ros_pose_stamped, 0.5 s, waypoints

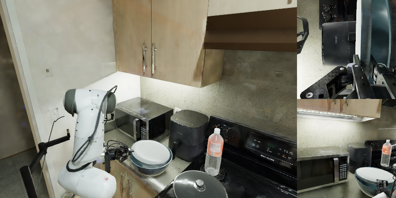R 389 146 162, 82 -57 -5, -3 4 -100, 18. Camera -232 -530 858, 71 61 -33, 65 -76 0
pose: {position: {x: 0.3894, y: 0.1462, z: 0.1618}, orientation: {x: -0.328, y: 0.645, z: -0.609, w: 0.324}}
gripper: {position: 0.0177}

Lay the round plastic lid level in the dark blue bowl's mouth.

pose: {position: {x: 0.3838, y: 0.1435, z: 0.1539}, orientation: {x: -0.341, y: 0.661, z: -0.591, w: 0.311}}
gripper: {position: 0.0000}
